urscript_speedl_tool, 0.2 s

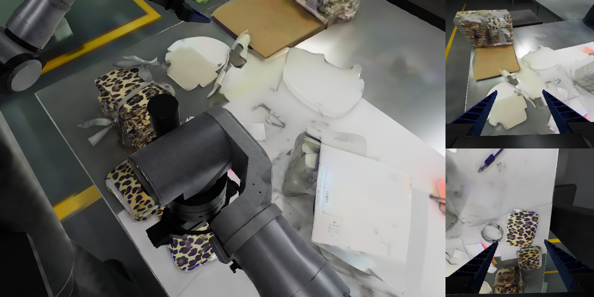R -50 582 199, 0 100 0, -81 0 -59, 103. L -57 467 717, 75 58 30, 39 -2 -92, 103. Camera 704, 0 84 54, 100 0 0

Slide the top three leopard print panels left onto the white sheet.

speedl(in_tool([0.046, -0.020, -0.023, 0.00, 0.00, 0.00]), a=5) # right
rq_move(0) # right
speedl(in_tool([0.000, 0.000, 0.000, 0.00, 0.00, 0.00]), a=5) # left
rq_move(0) # left
